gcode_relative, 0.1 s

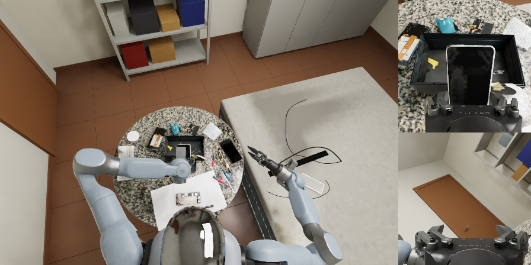R 512 -237 201, 45 86 26, 69 -14 -71, 94. L 486 104 85, 52 4 -85, 7 -100 0, 75. Camera 10 -14 1235, 49 3 -87, 7 -100 0

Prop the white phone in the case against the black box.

T1 G91 G1 X0.0 Y0.0 Z0.0 A0.0 B0.0 C0.0 S94.5
T2 G91 G1 X1.3 Y0.2 Z-3.1 A0.0 B0.0 C0.0 S59.1
